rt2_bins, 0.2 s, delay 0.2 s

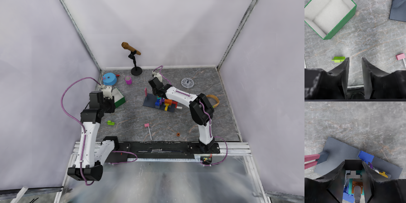R 407 9 126, 73 11 -67, 15 -99 -1, 30. L 216 294 236, 71 -6 -70, -10 -99 -1, 22. Camera -173 0 971, 50 5 -87, 1 -100 -5

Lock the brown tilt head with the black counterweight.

0 132 134 128 134 132 131 255 128 128 128 128 128 128 188
